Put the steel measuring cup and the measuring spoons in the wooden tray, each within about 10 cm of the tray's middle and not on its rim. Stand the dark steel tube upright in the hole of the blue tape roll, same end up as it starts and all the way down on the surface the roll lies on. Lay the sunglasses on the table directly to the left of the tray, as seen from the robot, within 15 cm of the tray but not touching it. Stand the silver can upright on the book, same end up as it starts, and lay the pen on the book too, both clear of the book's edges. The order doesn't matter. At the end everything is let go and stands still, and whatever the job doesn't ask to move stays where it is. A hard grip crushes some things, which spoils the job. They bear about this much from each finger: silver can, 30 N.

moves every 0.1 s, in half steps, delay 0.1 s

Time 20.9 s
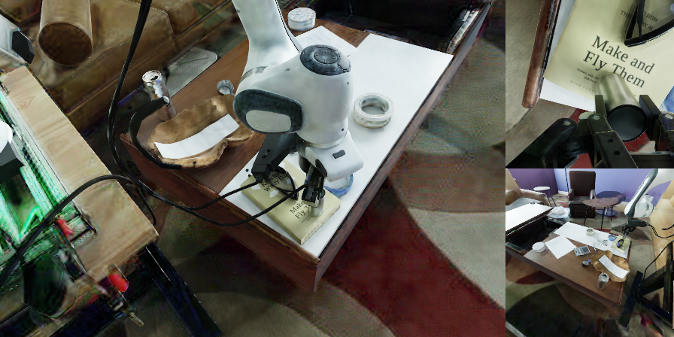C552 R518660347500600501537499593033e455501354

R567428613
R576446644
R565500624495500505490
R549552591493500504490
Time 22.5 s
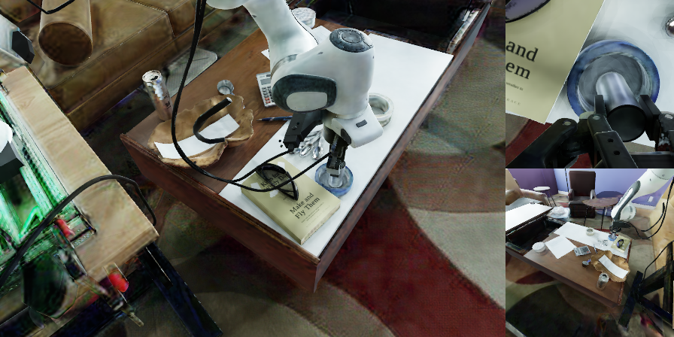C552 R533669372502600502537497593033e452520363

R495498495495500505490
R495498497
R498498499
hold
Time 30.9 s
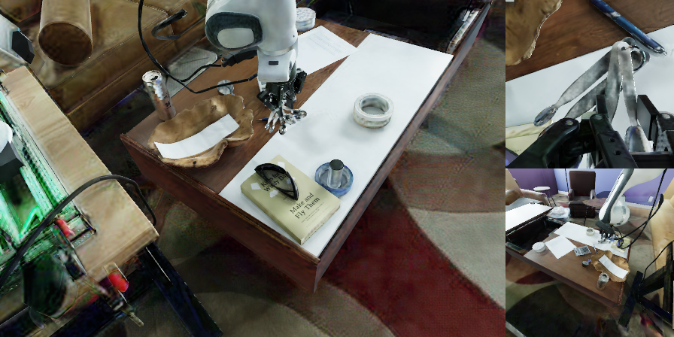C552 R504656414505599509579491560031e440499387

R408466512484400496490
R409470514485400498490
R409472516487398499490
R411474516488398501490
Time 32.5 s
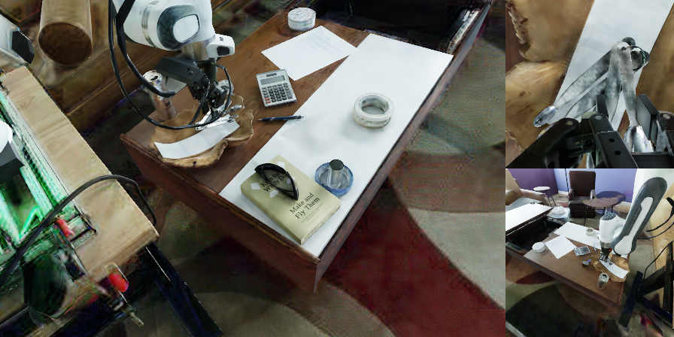C552 R453665425495599484421506561031e425497402

R506544517504488501490
R507528521506492501490
R507516521506492501490
R507506519506494501490
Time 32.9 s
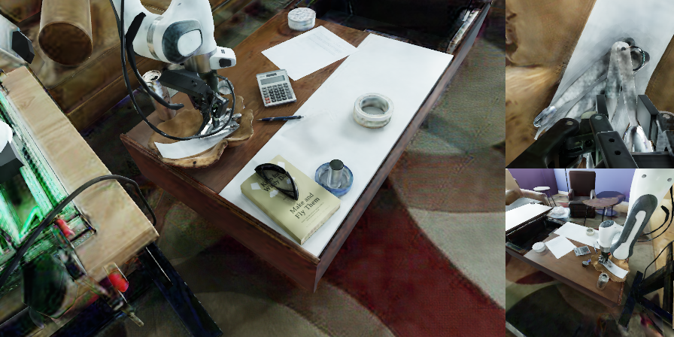C552 R453672424495598483419506558031e425504403

R505504519506494501490
R503504520506494501490
R500502518504494501490
R500502518505494503490
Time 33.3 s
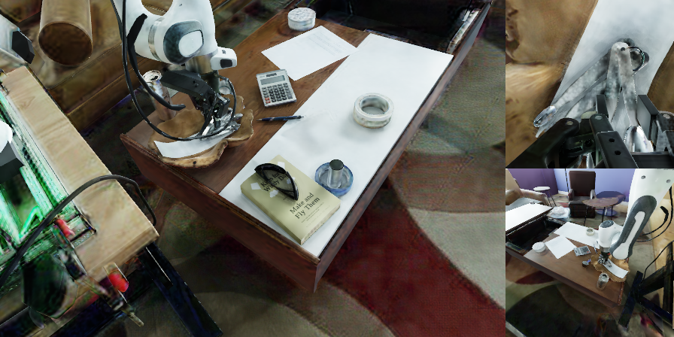C552 R454673425495598483419506558031e425505403

R498502519505494503490
R498502517505494503490
R495502514
R494500508
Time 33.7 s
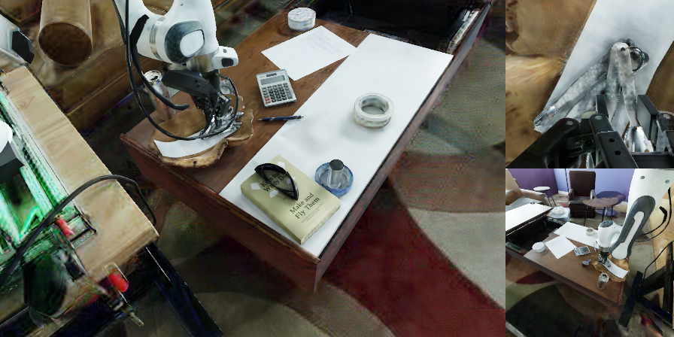C552 R454673426495599484418505556031e425505403

R495500505
R495500505
R497500503
hold
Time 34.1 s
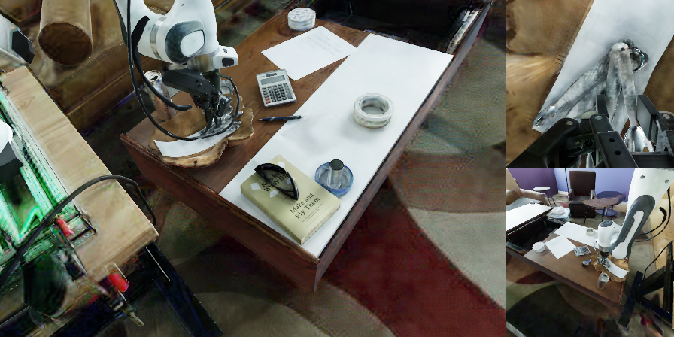C552 R454673427495599485417504556031e426505402

R496500501500500500514
R496500501500500500513
R496500501500500500513
R500500498500502498506
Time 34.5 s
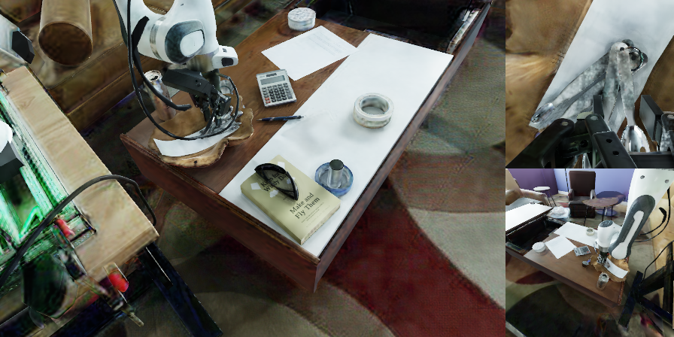C552 R454673427494599485417504555037e426505402

R506498492
R508498492
R508498492
R506498492
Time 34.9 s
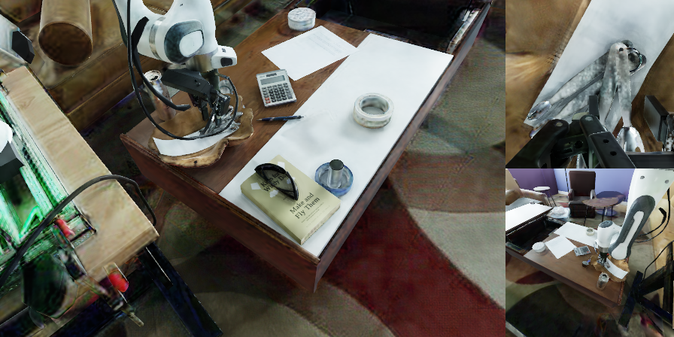C552 R453673428494599486417503555043e426506402

R505498495
hold
hold
hold
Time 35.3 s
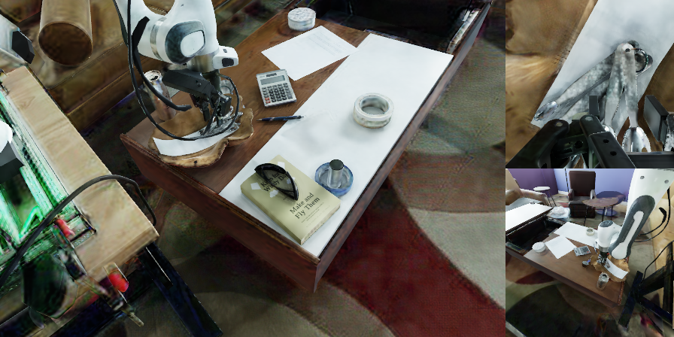C552 R454673427495599485417504556043e426506402

hold
R498476499
R498454499
R492404500502498500538
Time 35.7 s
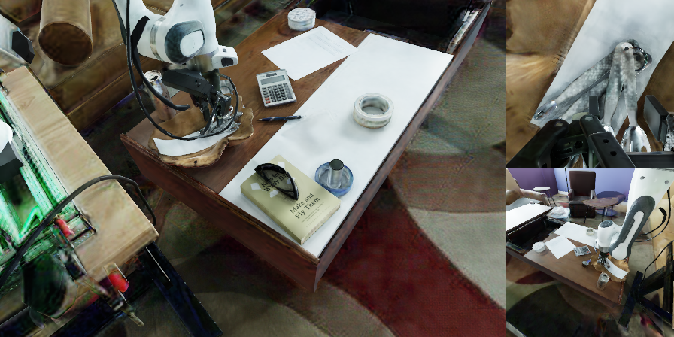C552 R454673427495599485417504556043e426504403

R486356503504498501538
R466322512506496501535
R444302516508496500526
R406318529510494500517
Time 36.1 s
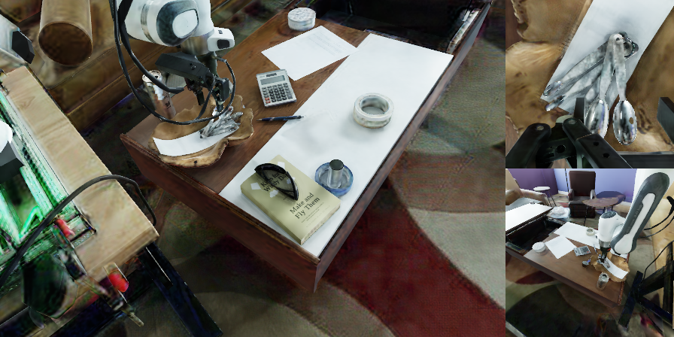C552 R454658430497599488417504556069e423492402

R377340536510494500508
R349380547510496500500
R335412557512496499500
R338444560510496500500
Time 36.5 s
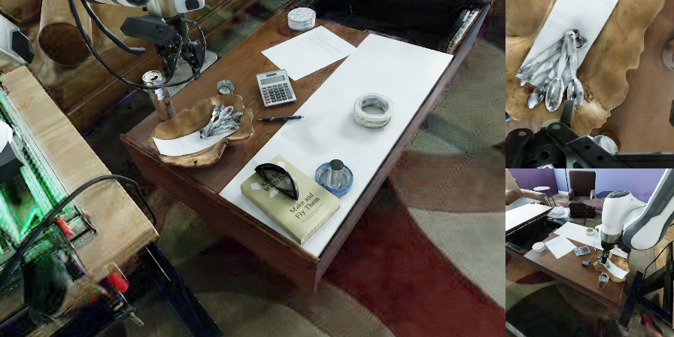C552 R438638439499600494416502553081e413473401

R350464559510498500500
R391488543508500500500
R429504530
R470506513
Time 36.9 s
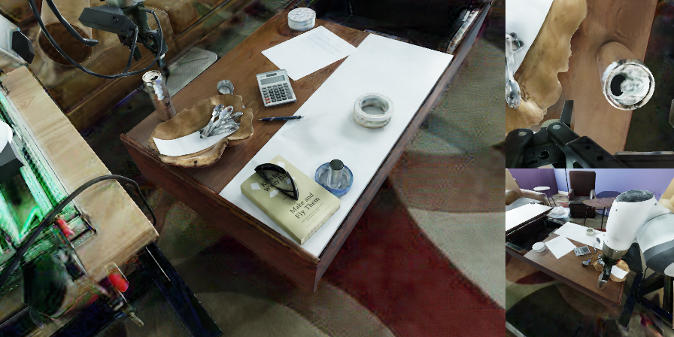C552 R415634448500600499414501552081e400468405

R495506505
R507504502
R507502502
R505500503
